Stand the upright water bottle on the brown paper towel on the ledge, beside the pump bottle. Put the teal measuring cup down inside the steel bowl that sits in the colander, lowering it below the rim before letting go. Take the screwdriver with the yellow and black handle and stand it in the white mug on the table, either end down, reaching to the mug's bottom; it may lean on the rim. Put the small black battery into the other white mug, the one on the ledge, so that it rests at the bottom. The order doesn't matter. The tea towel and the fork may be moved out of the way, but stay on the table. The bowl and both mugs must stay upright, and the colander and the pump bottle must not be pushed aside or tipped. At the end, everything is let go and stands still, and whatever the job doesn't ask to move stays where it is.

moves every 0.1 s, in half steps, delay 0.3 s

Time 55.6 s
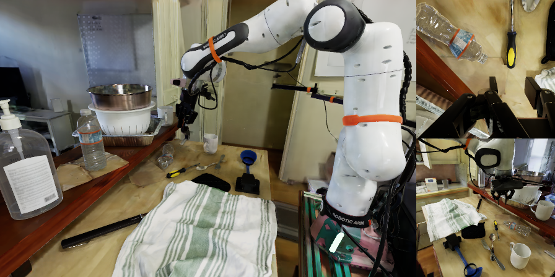C522 R475583463480598493565508424038e575482395

R516644530494496498500
R502618528
R492596525
R483558522502502507500
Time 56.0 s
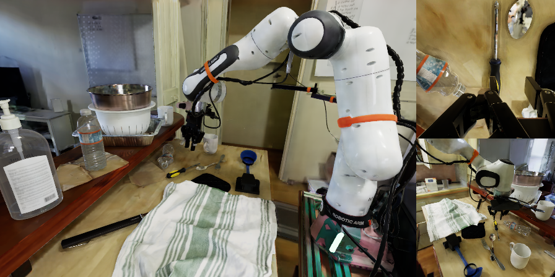C522 R482607463487598486570499428038e569486400

R480528523502504507500
R480506523503504508500
R481498525503506508500
R481496525503506508500
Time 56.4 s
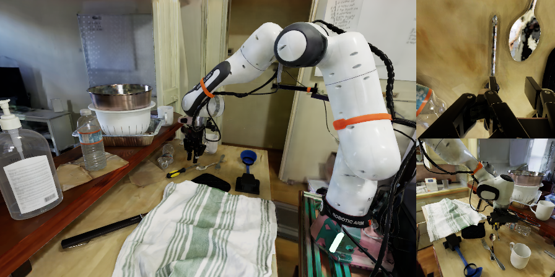C522 R484619463489598484571496430038e564491404

R482496524503506508500
R484498521503504505500
R490502515
R493506508
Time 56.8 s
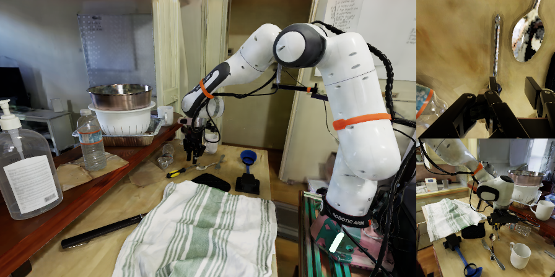C522 R482618465487598485570499428038e564491404

R497506503
R499506502
hold
hold
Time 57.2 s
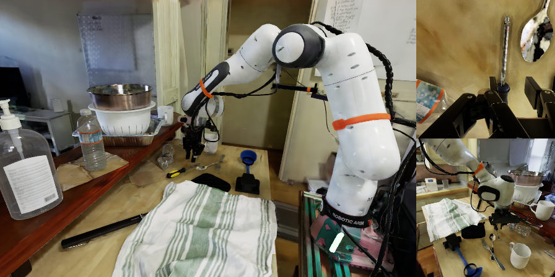C522 R481619466485598486569500428038e563492405

hold
hold
hold
hold
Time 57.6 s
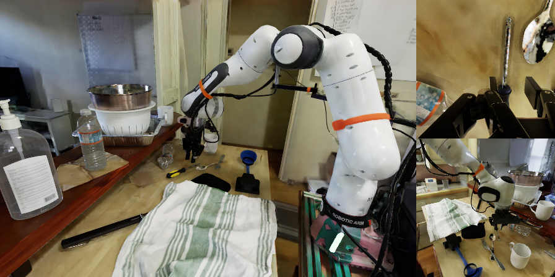C522 R481619466485598486569500428038e563492405

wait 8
R498514493500498500485
R495532490497498500485
R494548489497498500488
R492560491
R493560496
R493554499
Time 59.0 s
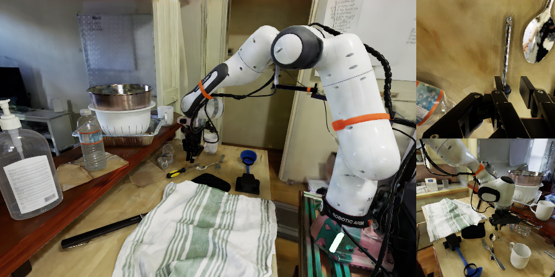C522 R481621465486598485570499429023e562493405

R493536502
R493520505
R492508506
R492502509
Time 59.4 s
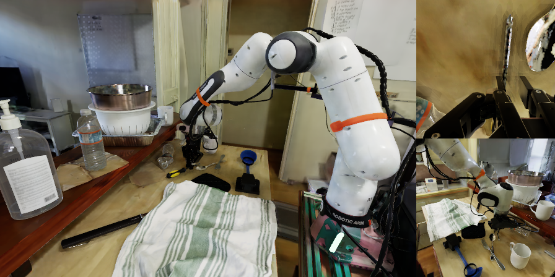C522 R481629463487598484570498429023e560496406

R493502508
R496504505
R499506502
R500504500
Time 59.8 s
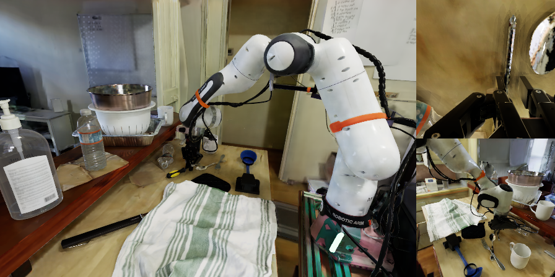C522 R480629464486598485570499429023e559497407

hold
hold
hold
hold
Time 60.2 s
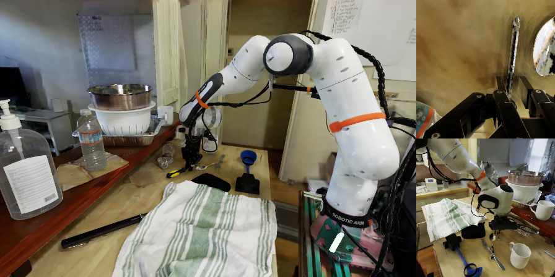C522 R480630464486598485570499429023e559497407

R501498498500498500477
R501498498500498500477
R501498498500498500479
R501498498500500500489
R501498498500500500495
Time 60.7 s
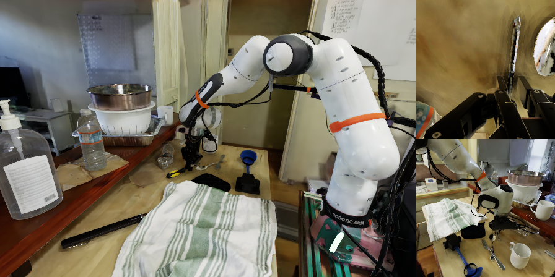C522 R480630464485598485570499429011e559497407

R501498498500500500495
R501498498500500500495
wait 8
R503472500
R503446500
R506402508504500498495
R515368513508498494495
R540360543521496481495
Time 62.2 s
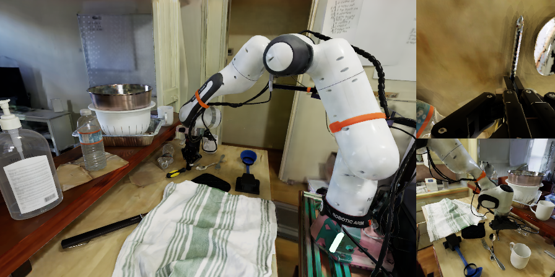C522 R479628465485598485571500429006e560496407

R559366570536494473495
R569384589547494464495
R569400597553494461495
R568408601554494459495
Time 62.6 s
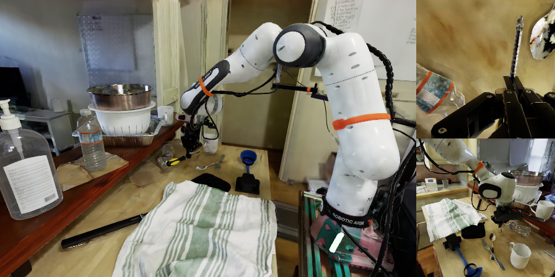C522 R482607473490599497574506433006e566489403

R567408606555494458495
R566406610555494458495
R566402613555496458495
R565398614558496458495
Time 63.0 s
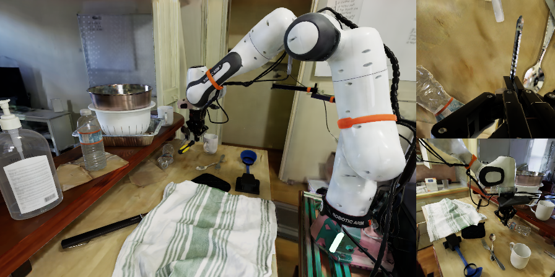C522 R492594489507597525580509440006e569485398

R564394616558496458495
R561392616558498458495
R561392616556498456495
R557392618558498455495
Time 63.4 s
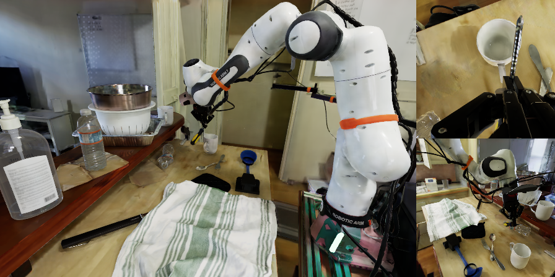C522 R502581506523583550585508448006e569485397

R554392618559498456495
R537430595555500461495
R522464569550502464495
R501502533538504475495
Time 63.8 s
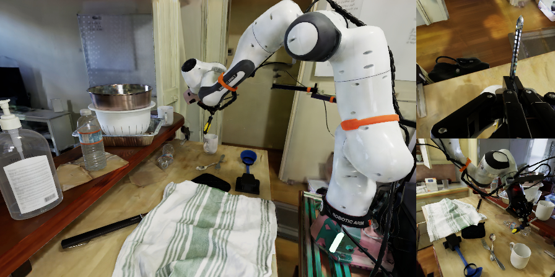C522 R512567522536562570588502453006e567486396

R485522508530504484495
R480512501523504491495
R486494504518504494495
R492476509517504496495
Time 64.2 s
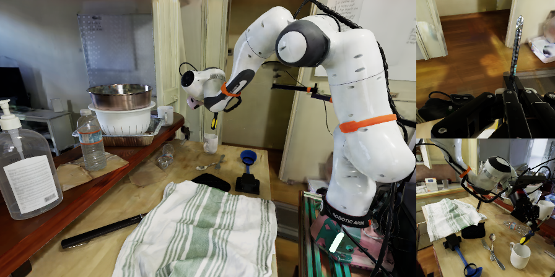C522 R514570526542548577589498454006e563489397

R497466513515504497495
R498466514514504499495
R497468513514502499495
R495476509511502499495
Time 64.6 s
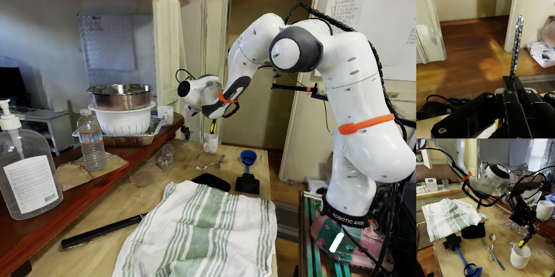C522 R513572525543546578588498453006e560491396

R493486505507502498495
R496496502
hold
R500504503
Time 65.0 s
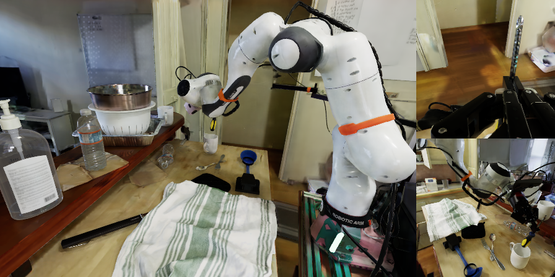C522 R513568526543542580588500452006e560491396

R503502503
hold
hold
hold
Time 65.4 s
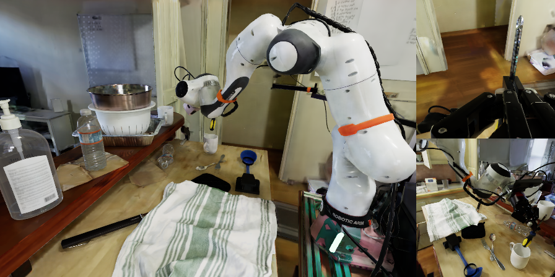C522 R513568527544541580588499452006e559492396

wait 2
R498526493
R496550489500498500495
R493580483
R489604480503498500495
R486614480
R484616481
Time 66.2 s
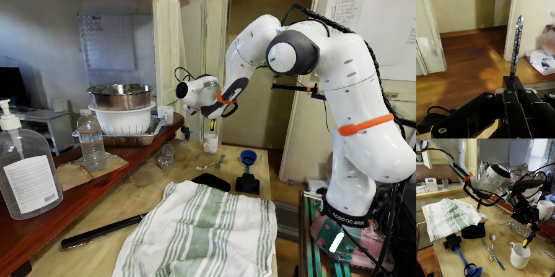C522 R513571526545540580587499451006e557493396

R486602485504496501495
R486588488
R489572491
R490560494
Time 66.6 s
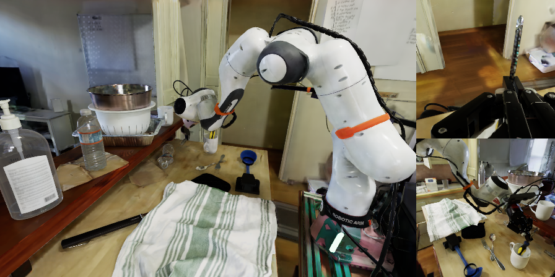C522 R512587523545539580587499451006e552499396

R491538498
R492522501
R490512502
R490508502
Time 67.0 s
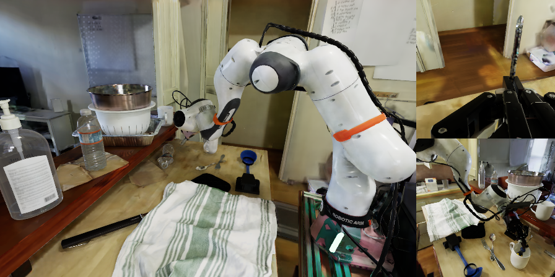C522 R511596522546538581587499451006e548503397

R490508502
R493508502
R496508502
R499506502
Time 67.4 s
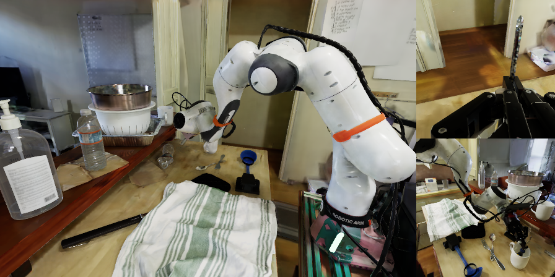C522 R511597522545538581588500452006e547504397

R502504501
hold
hold
hold
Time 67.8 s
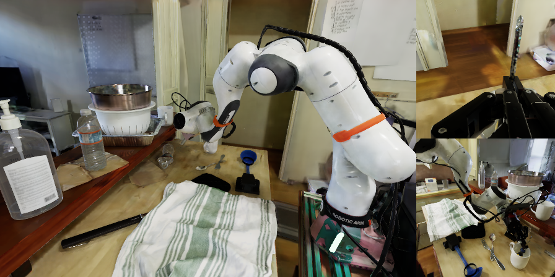C522 R510598522544538582588501453006e547504397

hold
hold
hold
hold
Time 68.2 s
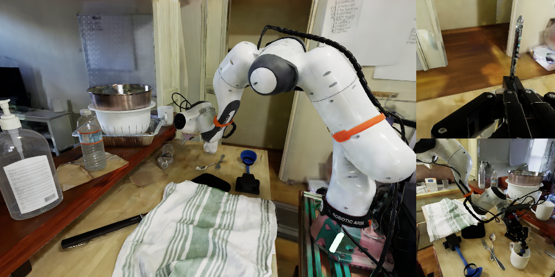C522 R510598522544538581588500452006e547504397

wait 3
R501500498500500500540
R501500498500500500540
R501500498500500500540
R501500498500502500540
R501500498500502500540
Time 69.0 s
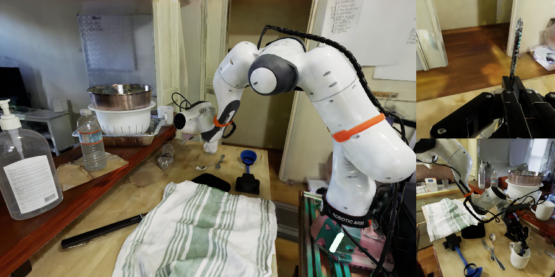C522 R510598522544538581588501453021e547504397

R501500498500502500540
R501500498500502500540
R501500498500502500537
R501500498500502500529
